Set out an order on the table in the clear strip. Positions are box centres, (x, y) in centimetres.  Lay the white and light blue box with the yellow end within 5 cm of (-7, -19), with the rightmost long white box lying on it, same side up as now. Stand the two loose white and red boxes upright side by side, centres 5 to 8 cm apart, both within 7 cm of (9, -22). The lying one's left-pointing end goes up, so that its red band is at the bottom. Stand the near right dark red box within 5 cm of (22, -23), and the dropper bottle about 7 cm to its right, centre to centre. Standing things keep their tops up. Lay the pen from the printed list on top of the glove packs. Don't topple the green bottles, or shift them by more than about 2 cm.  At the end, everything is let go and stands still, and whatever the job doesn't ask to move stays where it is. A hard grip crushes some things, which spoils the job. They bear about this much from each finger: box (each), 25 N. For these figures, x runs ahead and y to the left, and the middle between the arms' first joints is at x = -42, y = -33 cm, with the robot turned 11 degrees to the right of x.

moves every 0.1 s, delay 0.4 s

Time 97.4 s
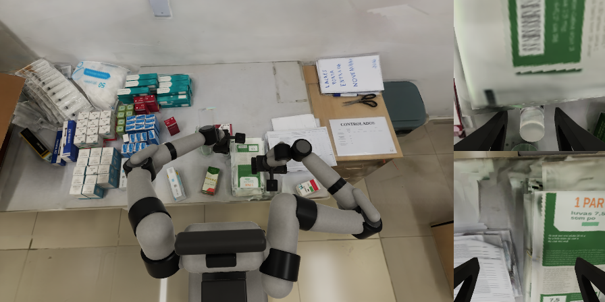C566 R543757339500600500400500499089e604700279 L503777373526597499496500400042e436690316

L501499500500500500492
L500499500500500500492
L500499500500500500492
L500499501500500500492
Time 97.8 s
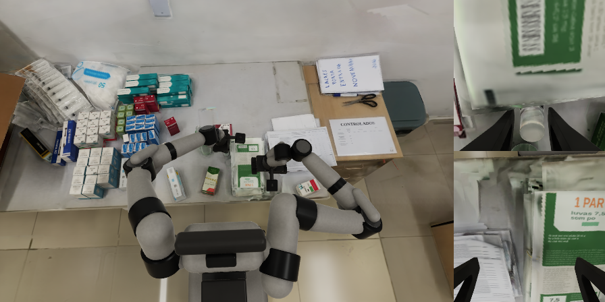C566 R543757339500600500400500499089e604700279 L503777373526597499496500400029e436690316

L500499500500500500495
L500500499500500500495
L500500500500500500506
hold
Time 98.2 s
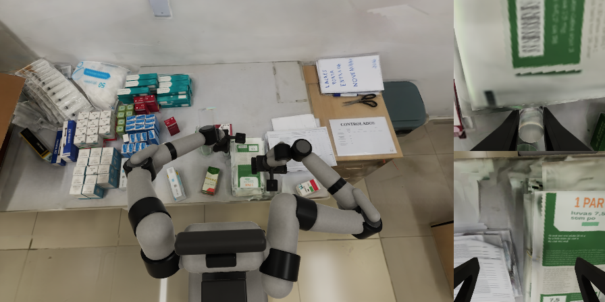C566 R543757339500600500400500499089e604700279 L503777373526597499496500400021e436690316

L499497500
L499494500
L498485500
L495478500
L493473501
L493471500
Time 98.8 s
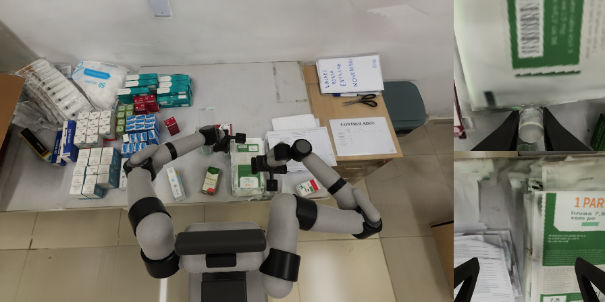C566 R543757339500600500400500499089e604700279 L503777373526597499495500400021e436689316

L495481501
L496492502
L497500500
L497501498
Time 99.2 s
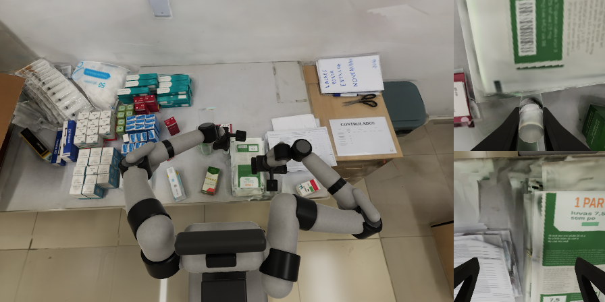C566 R543757339500600500400500499089e604700279 L503768372526597499495501400021e434685315

L497501499
L498501499
hold
hold
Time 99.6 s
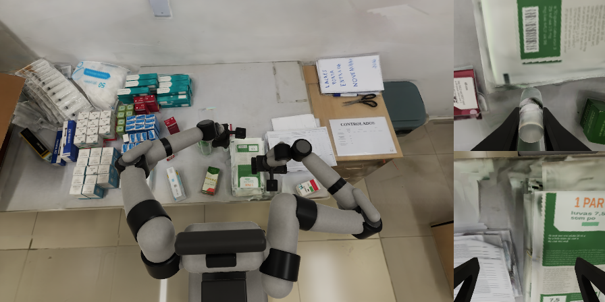C566 R543757339500600500400500499089e604700279 L503765373526597500495502400021e433682315

L497495504499499500500
L494489509500498500500
L489485522501496499500
L483484532501495500500
L483486531501496500500
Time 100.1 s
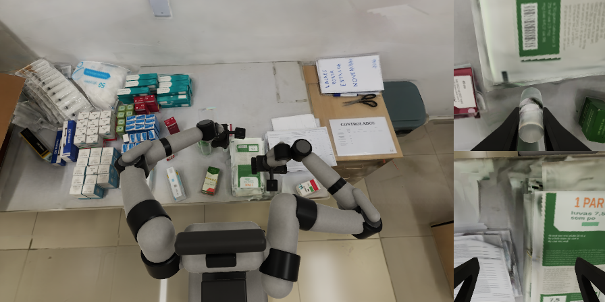C566 R543757339500600500400500499089e604700279 L502765372526597498495499400021e433682315

L486488529501496500500
L487489530501496500500
L486490531502496500500
L483493528502496499500
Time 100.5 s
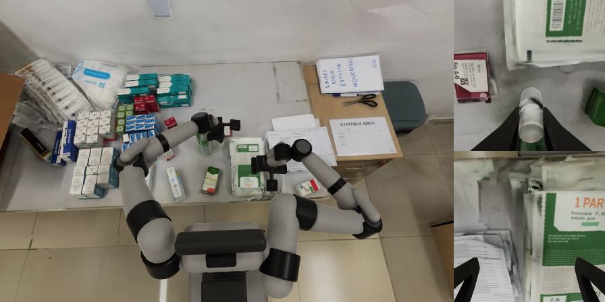C566 R543757339500600500400500499089e604700279 L494760381526597500503499400021e433680316

L480496526501495499500
L478498524501494500500
L476504519500495500500
L476508516500495499500
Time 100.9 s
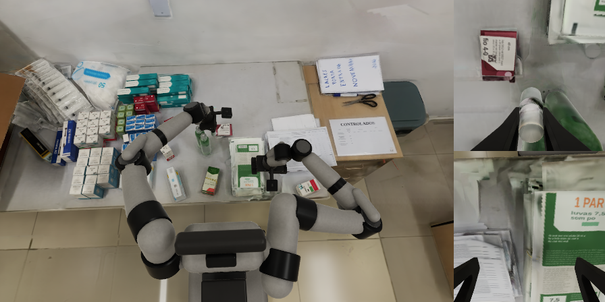C566 R543757339500600500400500499089e604700279 L487757393526597502510500401021e435679317

L474510515500494499500
L473512513500495500500
L474514512500496500500
L476515511500496499500
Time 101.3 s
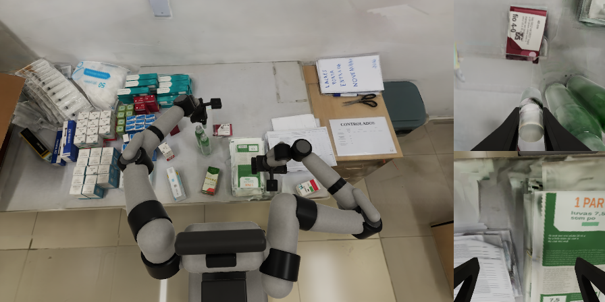C566 R543757339500600500400500499089e604700279 L476757400526597505519500402021e436680317

L481520508
L487522505500499500500
L493522502
L497517502500500499500
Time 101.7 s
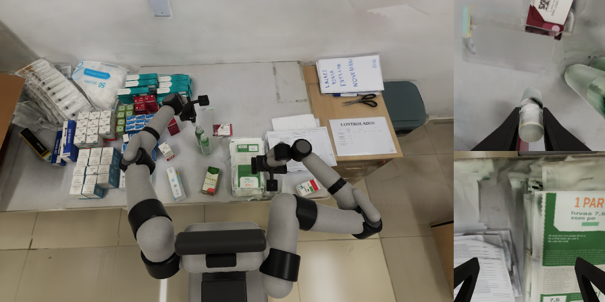C566 R543757339500600500400500499089e604700279 L463761406525596507527500404021e437682318

L499510502
L502509501
L505510501
L506510500
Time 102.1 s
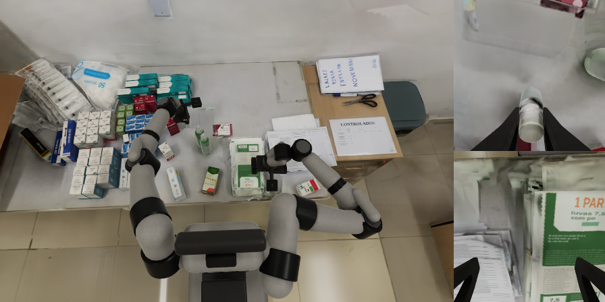C566 R543757339500600500400500499089e604700279 L455769408525597508531500405021e439686319

L505510499
L504508500
L504508501
L504508500
